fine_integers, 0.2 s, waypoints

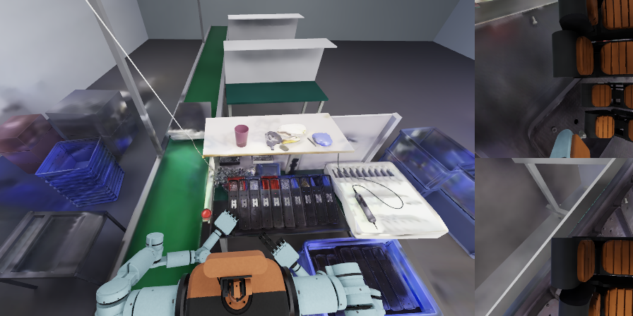R 269 -224 44, 45 2 -89, -86 -26 -44, 145, tips -79 -43 124, -126 -204 92, -100 -217 87, -14 -82 62, 5 -92 53. L 440 4 47, 24 7 -97, 92 -34 21, 11, tips -72 86 97, -69 107 103, -45 113 101, -12 83 62, 8 92 53. Camera -84 0 1219, 68 -4 -73, -6 -100 0
26874,-22418,4384,-22233,17028,-5066,14462,-7880,-4256,12372,-12556,-20402,9158,-10040,-21694,8653,-1410,-8152,6167,548,-9190,5279,44048,395,4681,24694,17566,3662,1068,-7210,8581,9665,-6887,10651,10344,-4476,11269,10092,-1213,8297,6230,834,9159,5270

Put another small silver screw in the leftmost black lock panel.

26882,-22437,4362,-22230,17030,-5066,14471,-7864,-4266,12368,-12556,-20402,9158,-10020,-21664,8688,-1410,-8151,6165,548,-9187,5271,44191,250,4659,24705,17575,3642,1149,-7217,8594,9652,-6902,10691,10369,-4471,11252,10083,-1212,8280,6192,833,9132,5193
